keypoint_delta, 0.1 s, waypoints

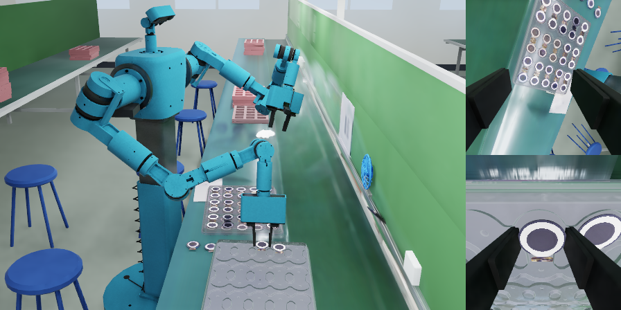R 94 800 1375, -2 98 -20, 100 1 -8, 42. L 185 576 1921, -25 92 -30, -90 -34 -29, 58. Camera 900, 0 34 94, 100 0 0

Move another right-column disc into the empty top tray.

R500502502504500500496500500 L499502497503501501495499497
